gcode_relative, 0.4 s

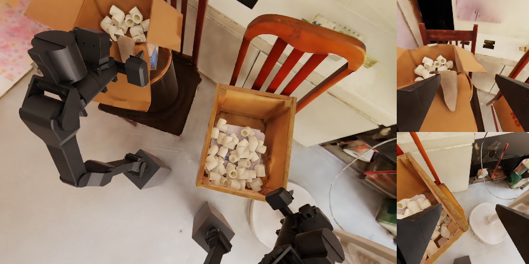R 284 -293 339, 75 -15 -65, -21 -98 -1, 85. L 270 336 508, 84 34 -41, 38 -93 0, 85. Camera 150 -7 911, 18 15 -97, 65 -76 0

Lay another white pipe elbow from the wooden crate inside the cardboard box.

M2
